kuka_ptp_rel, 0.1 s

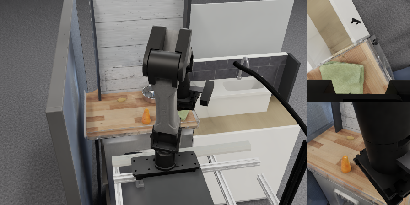R joints -23 76 38 -39 6 97, 237 -73 48, 17 -19 -97, -84 49 -24, 29. Camera -660 148 755, 79 -13 -60, -16 -99 1

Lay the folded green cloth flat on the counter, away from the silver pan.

PTP_REL {A1 0.14, A2 -0.23, A3 -0.14, A4 -0.01, A5 0.21, A6 0.14}
GRIP(29.4)
